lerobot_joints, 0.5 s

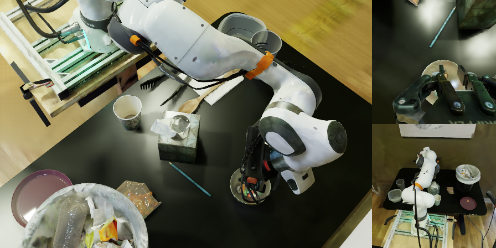R joints -11 66 32 -55 -41 89 -21, 674 6 127, -36 -28 -89, -64 77 2, 32. Camera 863 -366 1168, -35 30 -89, 64 77 0
{"j1.pos": -10.8, "j2.pos": 66.3, "j3.pos": 31.9, "j4.pos": -55.2, "j5.pos": -41.1, "j6.pos": 88.5, "j7.pos": -21.2, "grip.pos": 37}

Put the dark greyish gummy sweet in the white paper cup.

{"j1.pos": -1.2, "j2.pos": 80.5, "j3.pos": 28.9, "j4.pos": -30.8, "j5.pos": -42.6, "j6.pos": 82.9, "j7.pos": -30.8, "grip.pos": 37}
